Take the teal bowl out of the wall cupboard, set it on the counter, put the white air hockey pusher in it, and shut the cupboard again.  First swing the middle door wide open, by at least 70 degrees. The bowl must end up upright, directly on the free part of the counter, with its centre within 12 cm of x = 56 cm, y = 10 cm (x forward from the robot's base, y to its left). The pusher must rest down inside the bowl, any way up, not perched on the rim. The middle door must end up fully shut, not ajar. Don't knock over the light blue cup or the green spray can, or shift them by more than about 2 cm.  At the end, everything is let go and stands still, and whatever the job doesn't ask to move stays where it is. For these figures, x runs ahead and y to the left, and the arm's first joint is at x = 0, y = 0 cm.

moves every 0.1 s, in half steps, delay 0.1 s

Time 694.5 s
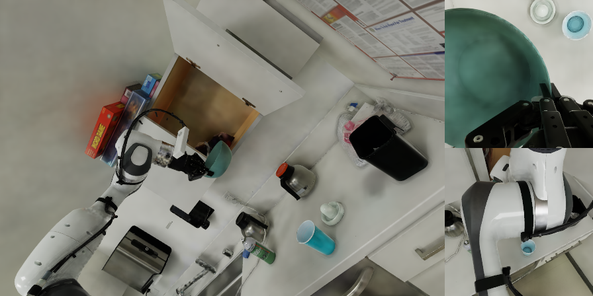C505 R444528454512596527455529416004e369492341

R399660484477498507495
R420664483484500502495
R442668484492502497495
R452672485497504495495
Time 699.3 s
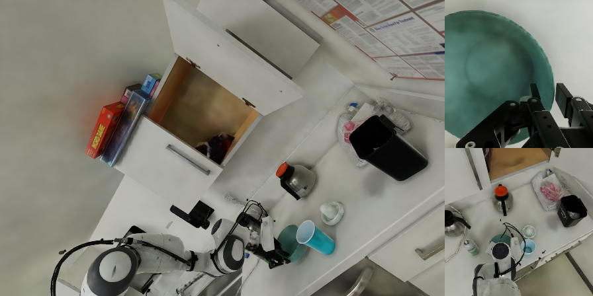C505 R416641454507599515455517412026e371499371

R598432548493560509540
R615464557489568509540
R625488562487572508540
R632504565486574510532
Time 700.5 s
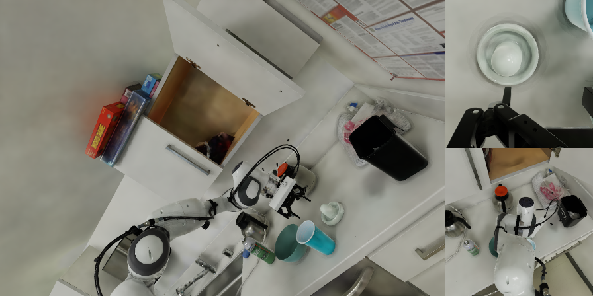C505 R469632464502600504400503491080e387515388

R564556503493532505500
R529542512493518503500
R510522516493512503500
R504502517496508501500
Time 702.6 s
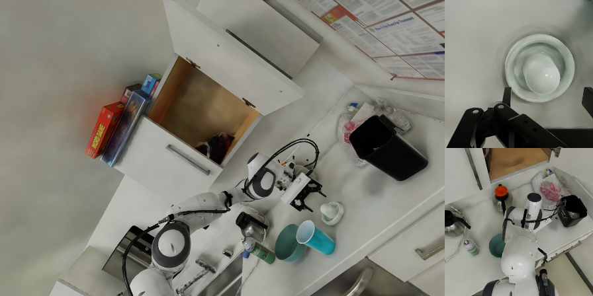C505 R480640464500600500400500509080e395526394

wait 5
R497516495
R495532493
R495544493500500500490
R498550498502500498490
R501550504502498498492
R503546510
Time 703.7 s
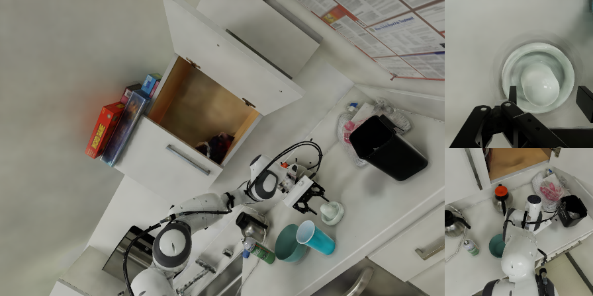C505 R479644461498600498400499509069e395527395

R504536513507498497500
R506532515507498497500
R506530515507500497500
R506530515507500497500
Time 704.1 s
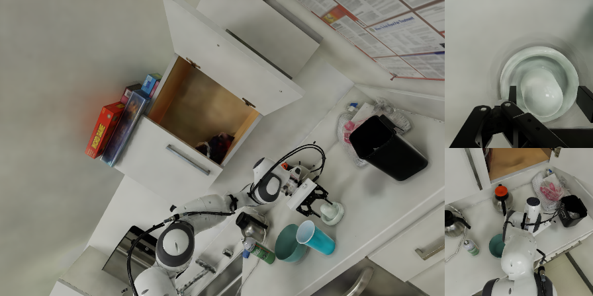C505 R479648461499600497400499509070e396528396

R506532515508500499500
R506528515508500499500
R506522515508500499500
R506516515508500499500
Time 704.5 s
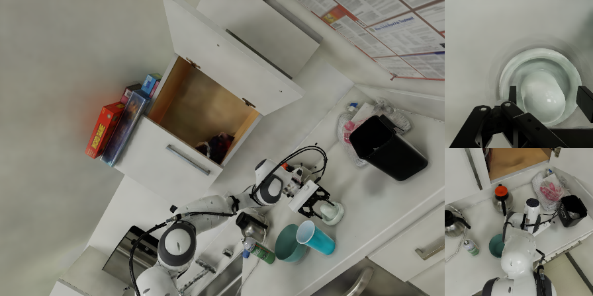C505 R479650461499600496400499509070e396529397

R508514517508500499500
R508512517508500499500
R508512517508500499500
R506512515508500499500
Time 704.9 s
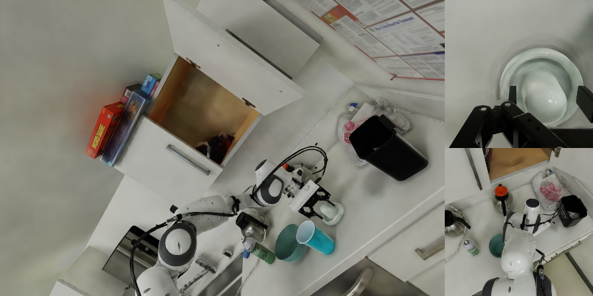C505 R479651461500600497400500509070e396530397

R505510509506500501500
R503506505
hold
hold
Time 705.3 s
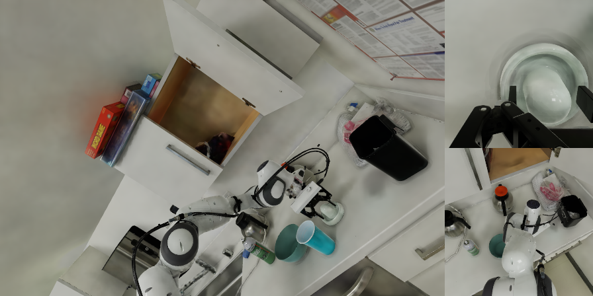C505 R480652463500600499400500510070e397531397

R499496504
R499496504
hold
hold
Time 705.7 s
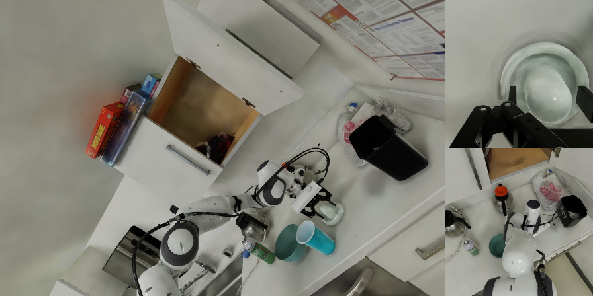C505 R480652463500600500400500509070e397531397

hold
hold
hold
R498500498500500500460
R498500498500500500460
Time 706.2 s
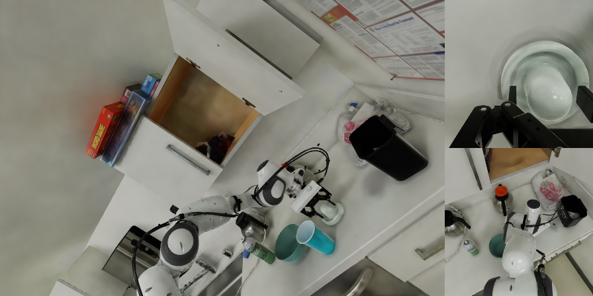C505 R480652463500600500400500509068e397531397

R498500498500500500460
R498500498500500500460
R498500498500500500460
R498500498500500500460
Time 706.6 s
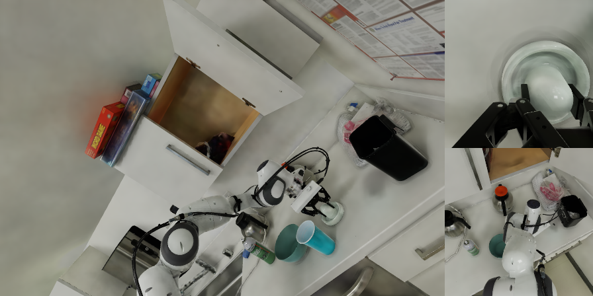C505 R480652463500600500400500509045e397531397

R498500498500500500460
R498500498500500500460
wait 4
R496476501
R491450505
R482402514
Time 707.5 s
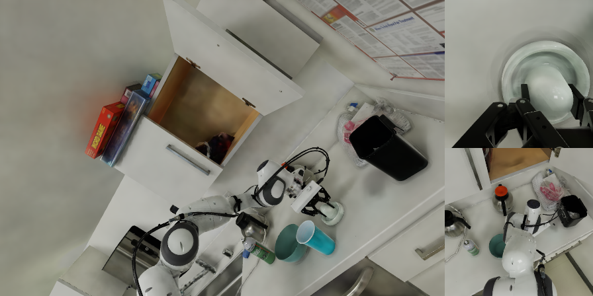C505 R480652463500600500400500509045e396530397

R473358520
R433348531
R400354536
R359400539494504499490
